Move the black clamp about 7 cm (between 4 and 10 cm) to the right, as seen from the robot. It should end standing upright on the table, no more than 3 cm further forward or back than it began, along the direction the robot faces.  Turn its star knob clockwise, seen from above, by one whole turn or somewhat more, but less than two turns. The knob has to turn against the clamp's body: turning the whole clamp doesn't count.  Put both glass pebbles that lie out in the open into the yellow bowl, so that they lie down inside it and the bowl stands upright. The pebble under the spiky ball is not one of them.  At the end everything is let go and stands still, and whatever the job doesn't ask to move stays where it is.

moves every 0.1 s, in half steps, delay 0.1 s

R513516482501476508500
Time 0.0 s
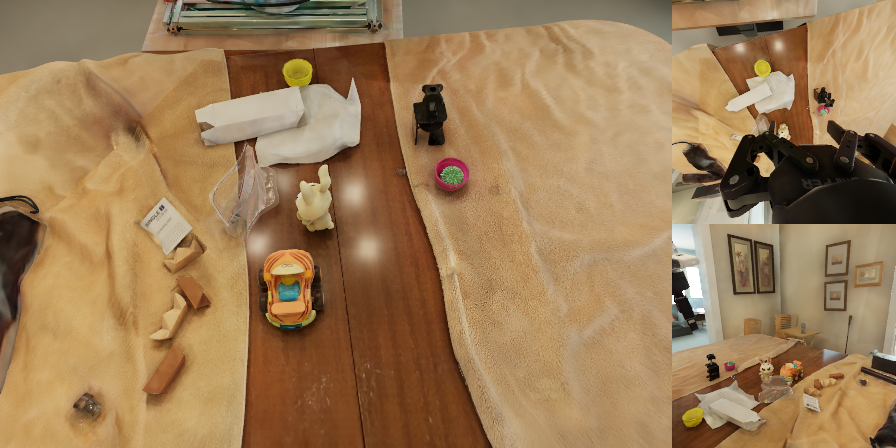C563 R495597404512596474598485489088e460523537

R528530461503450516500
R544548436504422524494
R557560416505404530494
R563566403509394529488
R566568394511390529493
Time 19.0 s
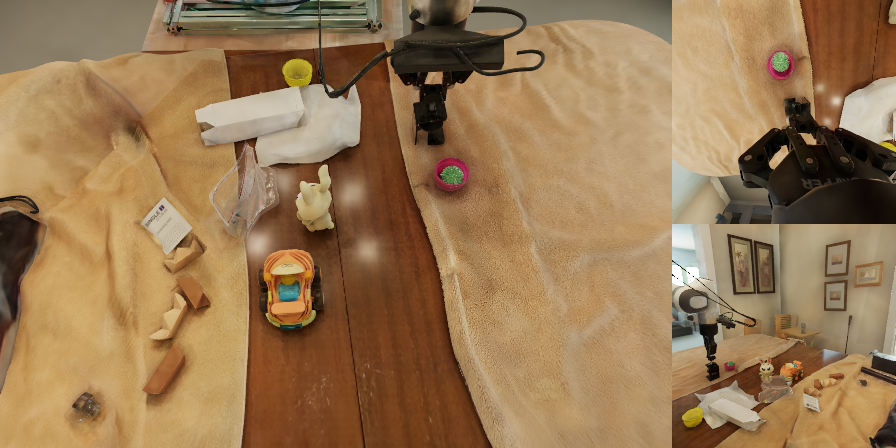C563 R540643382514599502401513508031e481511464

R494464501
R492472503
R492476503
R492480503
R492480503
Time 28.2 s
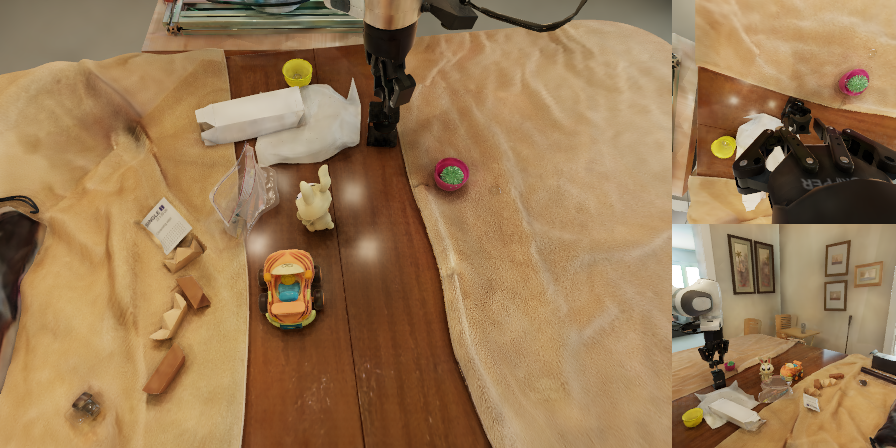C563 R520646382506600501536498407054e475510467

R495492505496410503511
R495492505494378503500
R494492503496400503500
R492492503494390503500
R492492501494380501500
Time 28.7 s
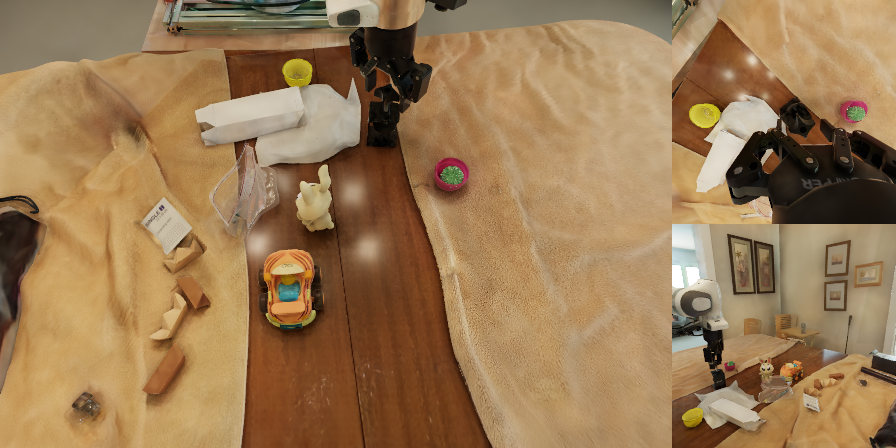C563 R521646382506600501577496437070e475510466

R490490502496402503500
R490490500494392503500
R492490501494380501500
R492490501494402503500
R492492501494392503500
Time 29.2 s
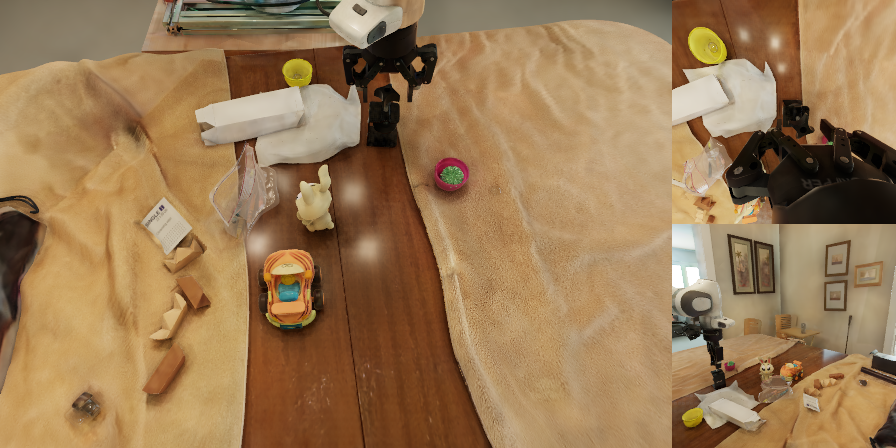C563 R521646383506600501600494502070e475510466

R492490501494380501500
R492490499494402503500
R490490500494392501500
R492490499494380501500
R492490499494402503500
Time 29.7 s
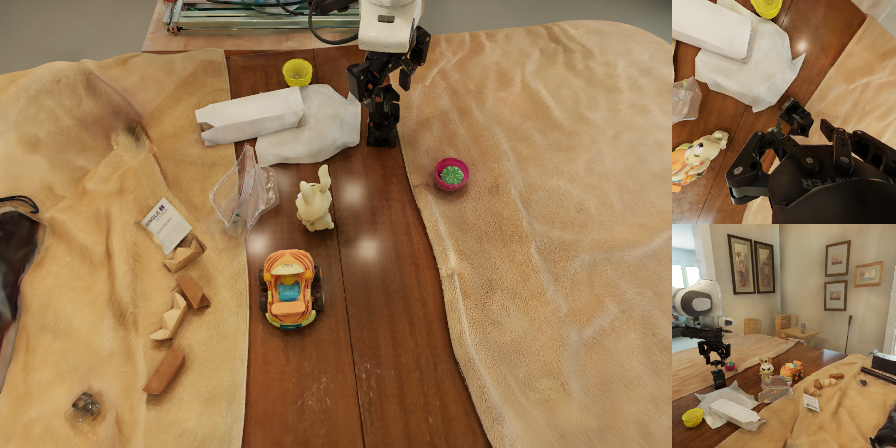C563 R521646383506600501577494563070e475510466

R492490499494390501500
R494490499494374501500
R492490499492360501500
R492490499494390501500
R494490499494404501500
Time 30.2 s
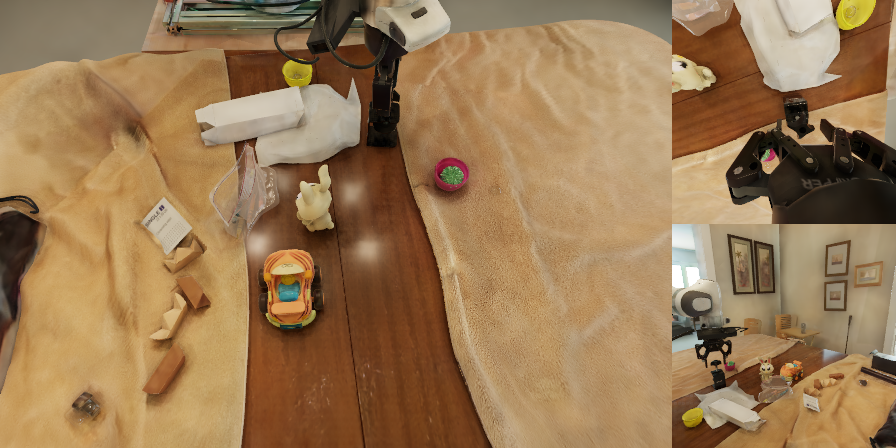C563 R521646383506600501514498599070e475510466

R494490499496414503500
R494490499496438503500
R494490499498464502500
R492490499498482502500
R492490499500492502500
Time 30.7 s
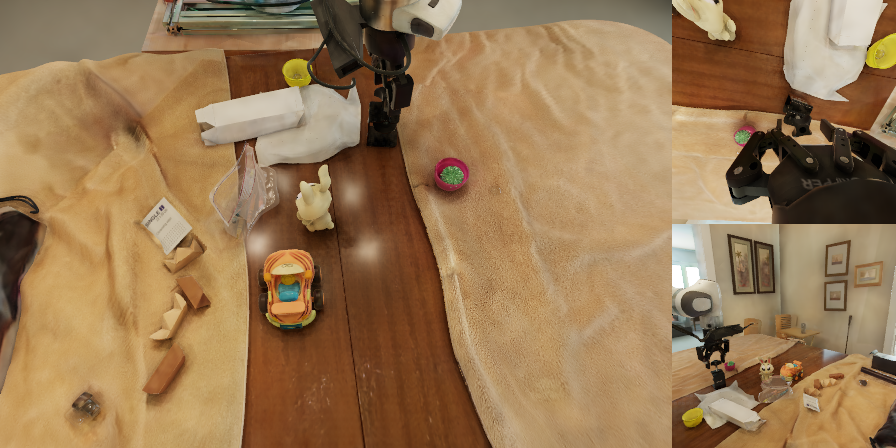C563 R521646383506600501472500596070e475510466

R494488499
R494488499
R494490499
R494490501
R494492503
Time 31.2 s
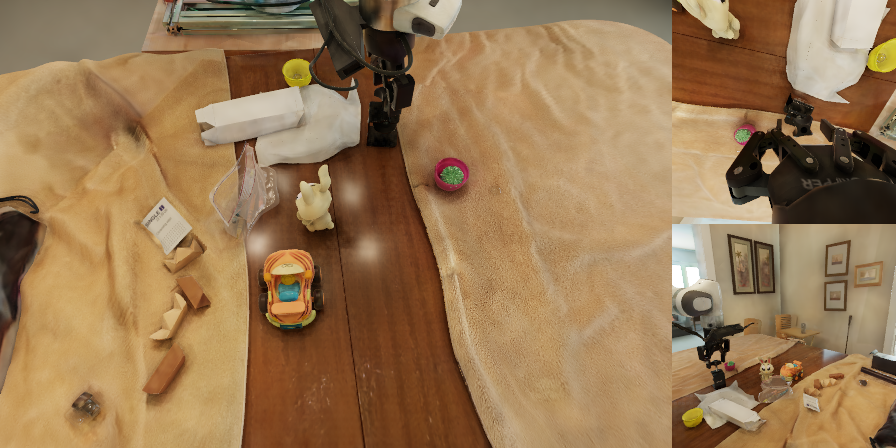C563 R521646382506600501470501595070e475510466

R494494503
R497494505
R497494505
R499496504
R498498502
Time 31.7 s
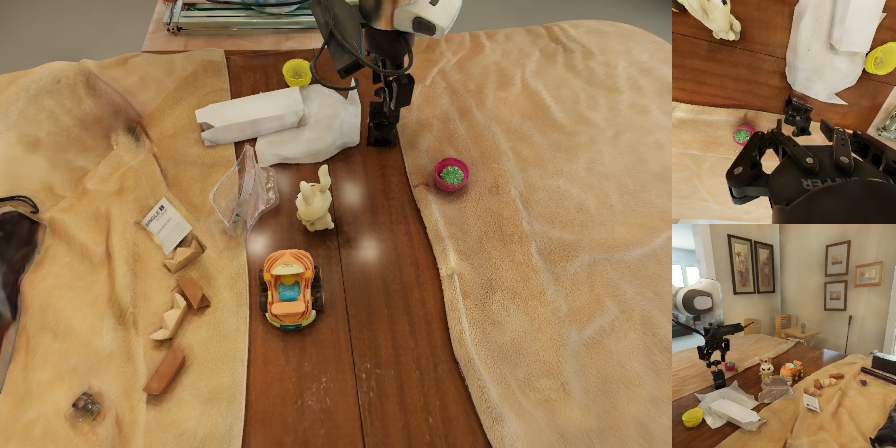C563 R520645382505600502469500595070e475510466

hold
hold
R499502504
R499502504
R499502504
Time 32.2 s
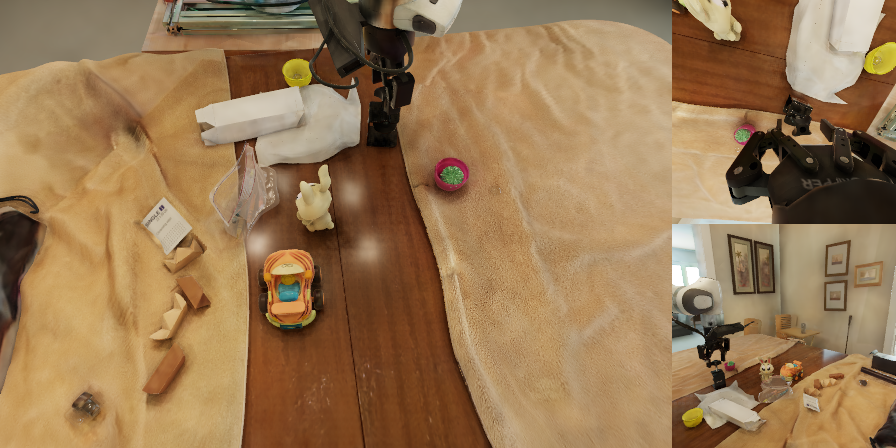C563 R520644382505600502469500595070e474510466

hold
hold
hold
hold
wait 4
R504500497498496500460
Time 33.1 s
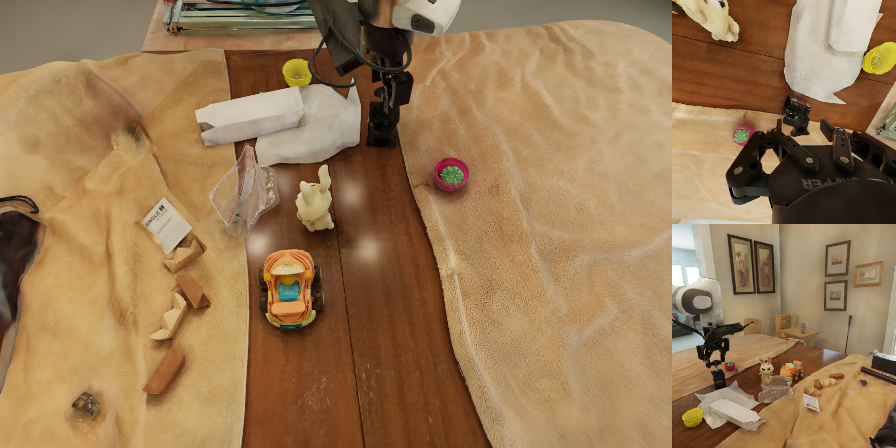C563 R520645383505600502470500595070e474509467

R506500499498492500460
R506500499498492500460
R506500499498492500460
R506502499500494500460
R504504499500496498464
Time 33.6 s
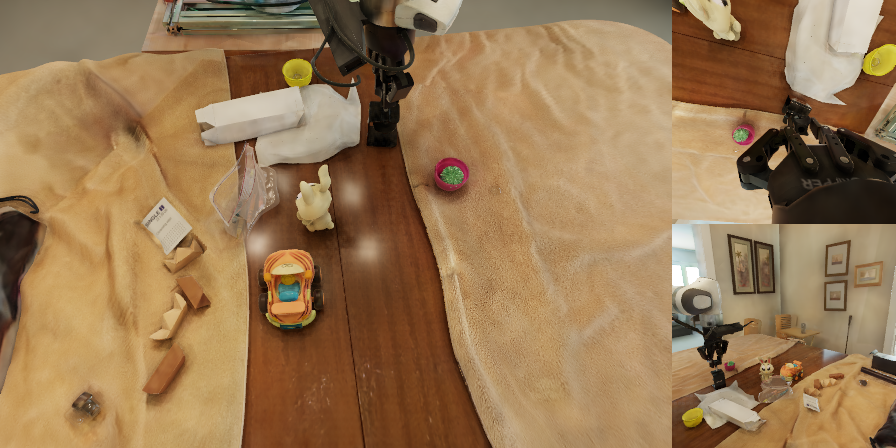C563 R520645383504600501468500595035e474509467

R504508499502544500468
R502510502504592499468
R502512502506624501468
R502512502504602499490
R502514502504614499490
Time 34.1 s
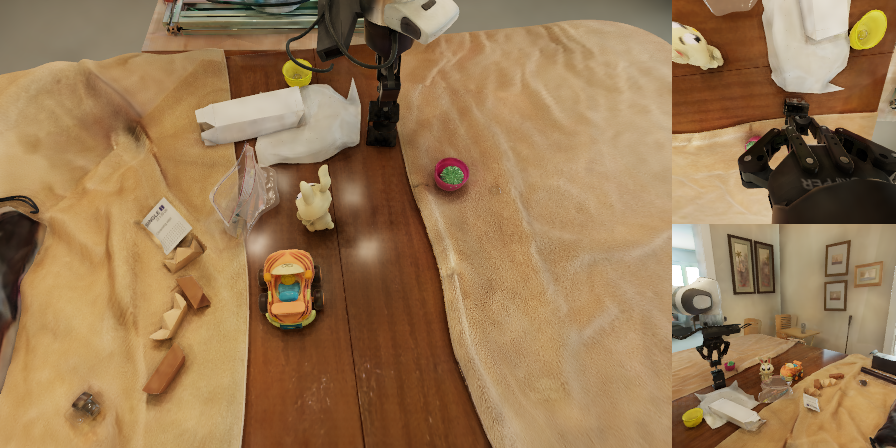C563 R520645383504600502506498600032e474509467

R500514502506622501490
R500514502504600499490
R498514500506612501490
R498514500506620501490
R498514500504600501490
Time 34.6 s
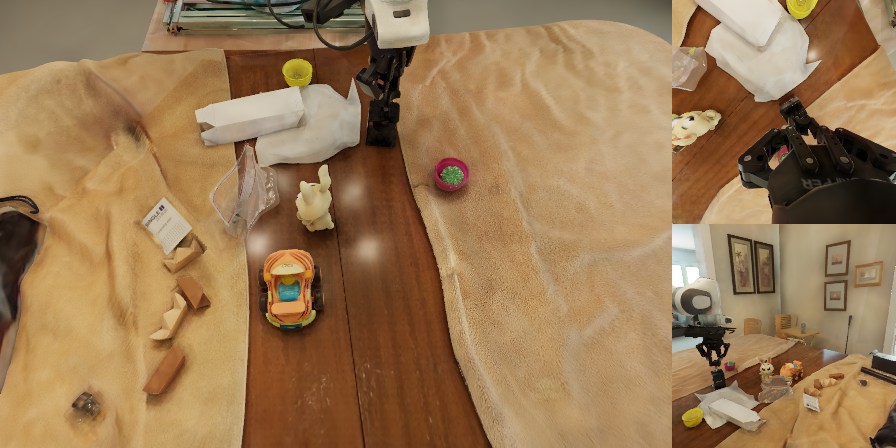C563 R520645383504600501562496578032e474509467

R498514500506610501490
R496514501506620501490
R496514501506598501490
R496514503506608501490
R494514503506620501490
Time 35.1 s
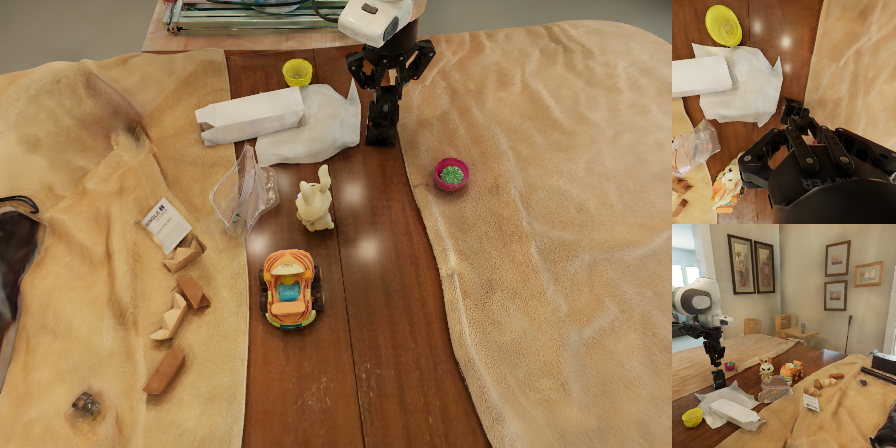C563 R521644383505600501599495512032e474509467

R494514503506600501490
R495514505506610501490
R495514505509620503490
R495514507506598501490
R493514507509610503490
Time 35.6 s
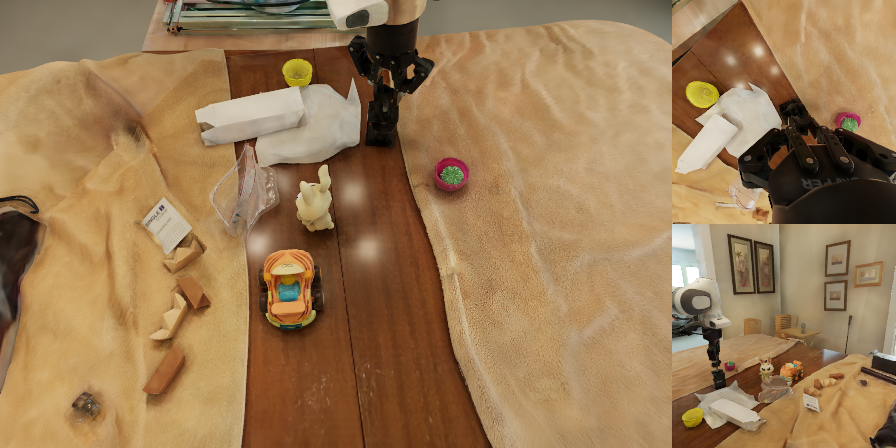C563 R521645383505600500583496445032e474509467

R493514507509604503490
R493514509509604503490
R495514509506570501490
R495514509504540501490
R495514509504518501490
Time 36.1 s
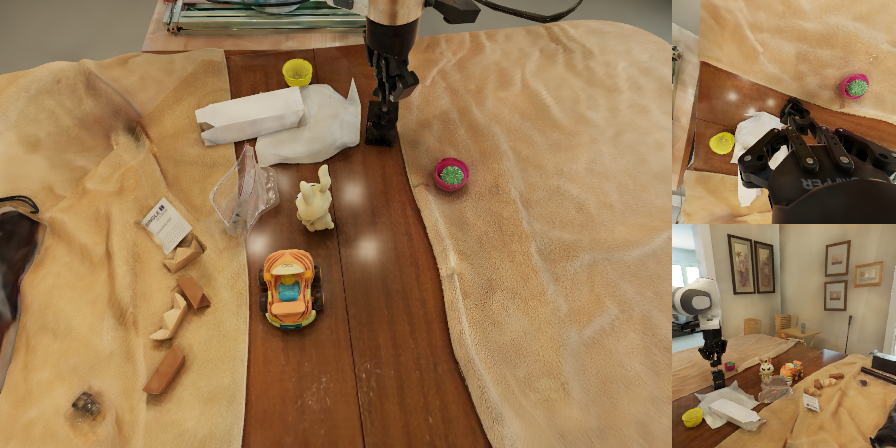C563 R521645382505600500539498408032e474509467

R495514509504508501490
R495514509
R495514509
R495514509
R495514509
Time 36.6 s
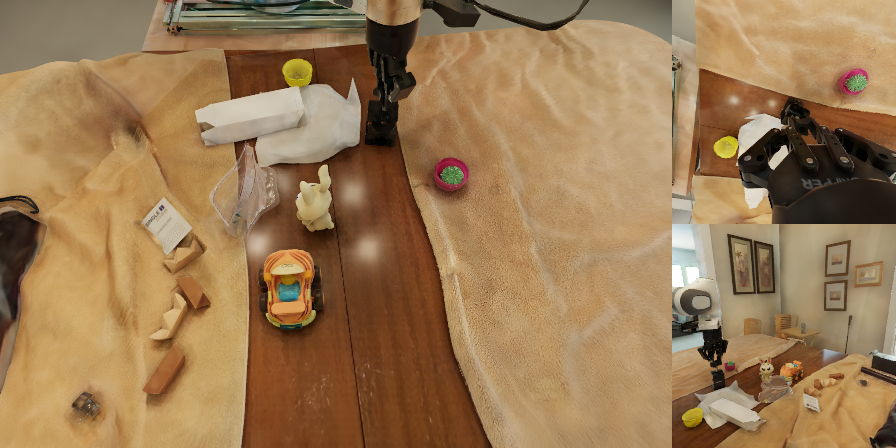C563 R521645382505600500534498406032e474509467

R499506504502500502525
R500500502502500502525
R500500502502500502525
R502498498502500500516
R501476492502500500507
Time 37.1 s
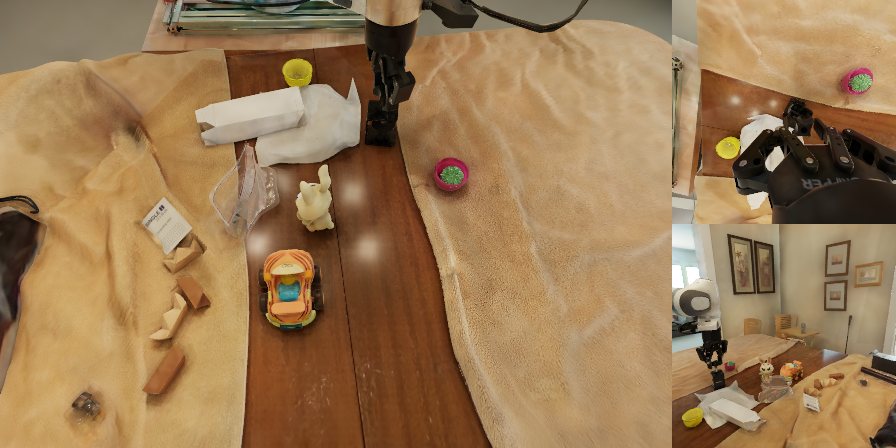C563 R520646384505600501534499406054e474509467

R500456490
R509418482
R520382474
R558396448498506502500
R594424428498512502500
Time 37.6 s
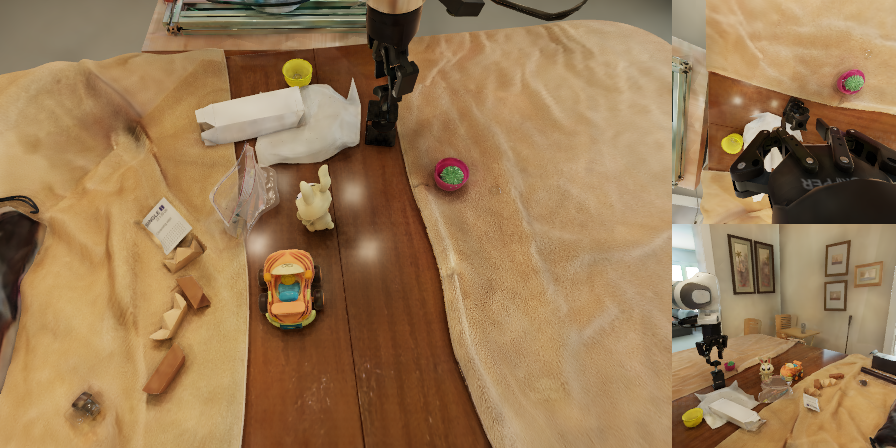C563 R521640383505600502533500406057e472509470

R624466413499516504500
R640500402501518506500
R647520393503520508495
R650528386505520507495
R651536384505520507494
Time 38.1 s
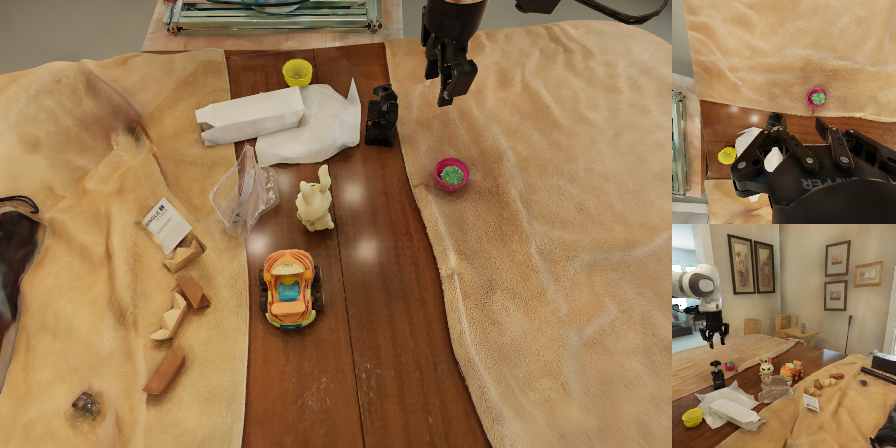C563 R541631371504600499522498402054e481512463

R651542384503520506500
R639570394503520506500
R626594404503520506500
R597626425505514503500
R574646443504508501500
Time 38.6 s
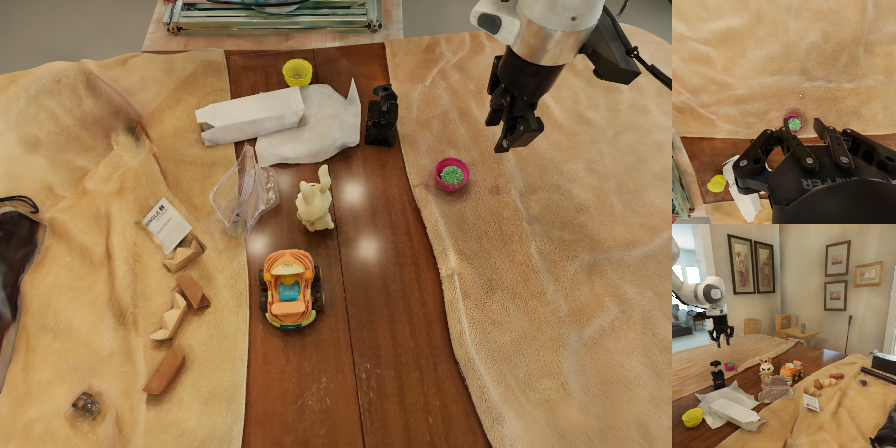C563 R561639357500600498510498401049e497525448

R550632459504504499500
R539610467
R534576474501502494500
R533552478501502492500
R531528481501502492500
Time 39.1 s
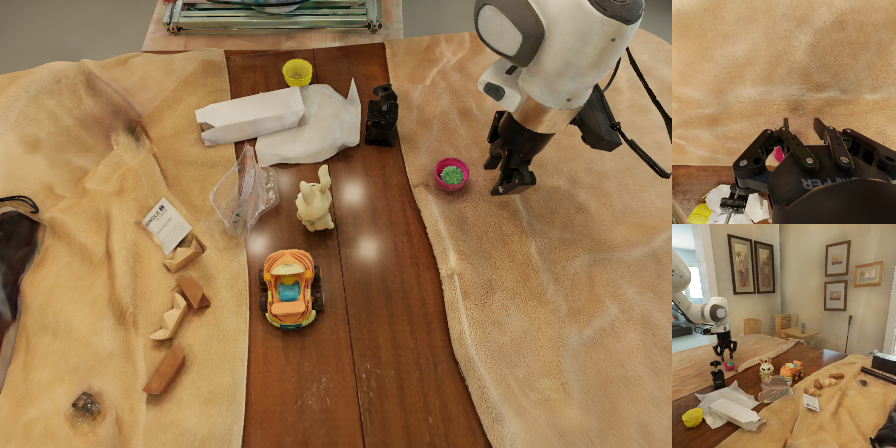C563 R566662352496600500507500400049e507540438

R532512483500502490500
R530504485500502490500
R528502485503500491500
R526502488503500491500
R526502488503500491500
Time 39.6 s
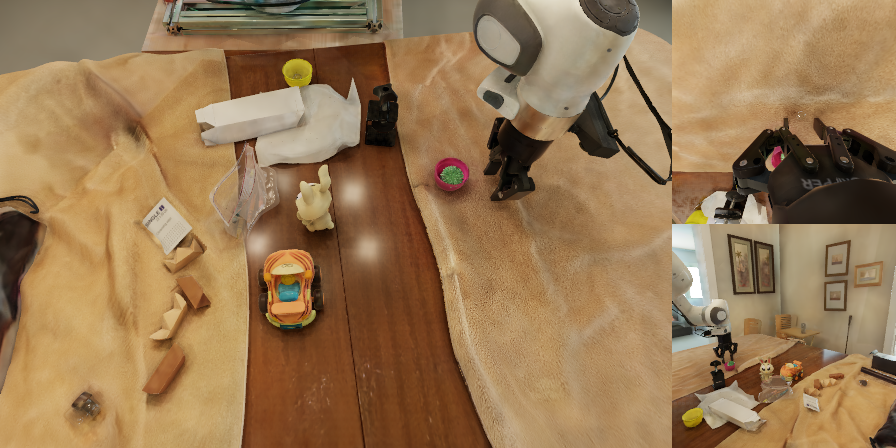C563 R567665351496600499507499400049e508542437

R521504491503500493500
R513504492
R505504495
hold
hold
